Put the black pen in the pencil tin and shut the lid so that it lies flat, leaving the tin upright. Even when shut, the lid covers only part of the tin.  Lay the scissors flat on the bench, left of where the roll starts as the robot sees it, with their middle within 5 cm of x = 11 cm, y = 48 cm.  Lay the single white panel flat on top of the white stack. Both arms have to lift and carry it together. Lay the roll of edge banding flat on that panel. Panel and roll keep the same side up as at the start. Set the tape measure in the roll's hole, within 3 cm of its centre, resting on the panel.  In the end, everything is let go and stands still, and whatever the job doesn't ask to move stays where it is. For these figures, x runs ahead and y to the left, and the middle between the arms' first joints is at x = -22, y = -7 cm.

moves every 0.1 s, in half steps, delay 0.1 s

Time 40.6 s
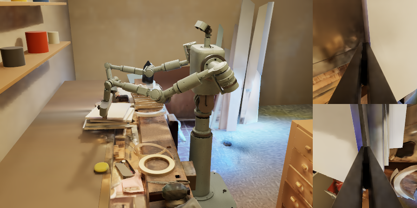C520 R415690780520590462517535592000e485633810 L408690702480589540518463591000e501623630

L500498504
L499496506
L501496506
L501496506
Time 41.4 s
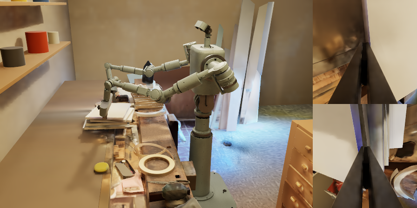C520 R415690780520590462517535592000e485633810 L408690702480589540518463591000e501623630

L499496506
L499496506
L501496506
L501496506
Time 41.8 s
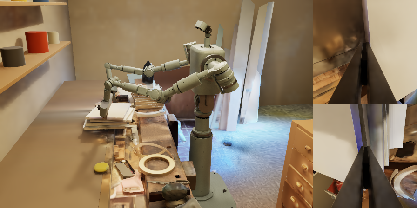C520 R415690780520590462517535592000e485633810 L408691702480589540518463591000e501623630

L500496504
L500498504
R500502502 L500502502
R501508506 L500506496
R501508510 L499506492
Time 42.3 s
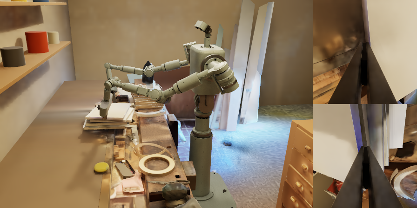C520 R415690780520590461517536592000e485633810 L408691702480589541518462591000e501623629

R501506512 L499504488
R500500518 L498500482e495500469
R501494524 L498496478e494496465
R503482530 L497482468
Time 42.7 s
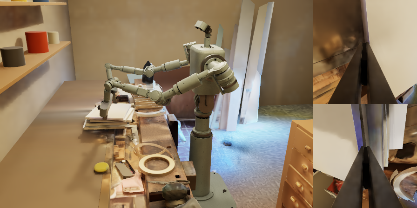C520 R415690781520589460516537591000e485633812 L409691701481588543518460590000e501624626

R502474534 L498466466
R500484522 L498478478
R499494508 L497494492
hold
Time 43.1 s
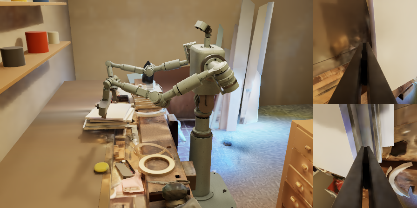C520 R415687787520590460517537591000e485632815 L408686696480588543519461590000e501624620

hold
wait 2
R506496539506508501540 L526494463494486503540
R512490578512518501540 L554490425487474507540
R514506592522536504540 L575506418485470510540
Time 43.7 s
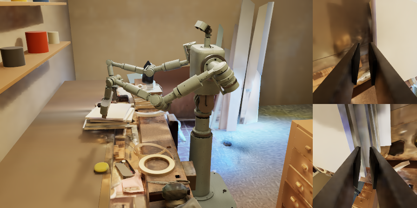C520 R415685791518591462519535592024e487635817 L411684691475589538512463592024e503629614

R518526592532548503540 L588528411481462510521
R524542595534552502538 L596534412481462510506
R526548597532552503519 L593532418481464510500e570588469
R525558587532548503500 L593534418481462508500e573590492
